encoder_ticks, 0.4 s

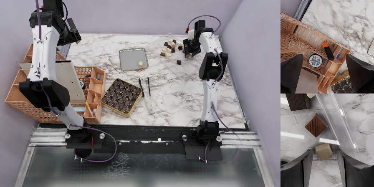R joints -1 151 141 -57 -7 -15, 570 -314 20, 40 10 -91, 25 -97 0, 45. L joints 4 94 110 -68 -16 -20, 373 377 292, 55 33 -77, 52 -86 0, 86. Camera -189 15 839, 48 1 -88, 2 -100 0
2034,3767,3655,1405,1973,1872,45,2096,3123,3298,1274,1866,1818,86

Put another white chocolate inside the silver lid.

2034,3766,3656,1406,1970,1873,0,2096,3123,3298,1274,1866,1818,86
